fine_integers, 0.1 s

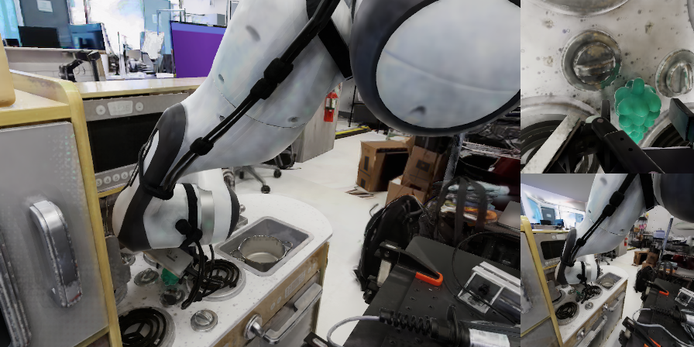R 745 81 25, 34 0 -94, 90 29 32, 60. Camera 231 396 492, 60 -71 -36, -75 -66 4
74469,8111,2464,16974,22908,2989,6004

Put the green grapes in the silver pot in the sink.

74370,8017,2282,16951,22909,2951,5991
